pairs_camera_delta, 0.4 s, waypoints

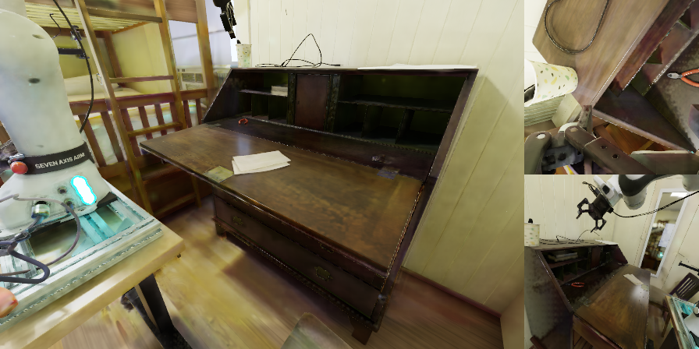R -120 -614 909, 25 42 87, 0 90 -44, 88. Camera 282, -2 -88 -47

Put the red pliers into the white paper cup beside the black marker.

position x=+3 y=+109 z=-11 rotation rx=+5.2 ry=+10.6 rz=+29.6
